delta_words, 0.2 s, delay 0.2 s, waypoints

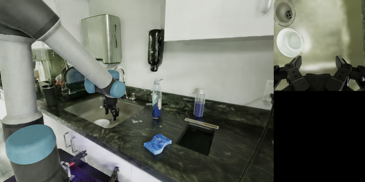R -175 397 784, -14 98 15, 68 20 -70, 75. Camera 410, 0 28 96, 100 1 0

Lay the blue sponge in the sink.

R right 26 up 32 near 28 tipnear 1 ccw 1 tipright 1 open 10
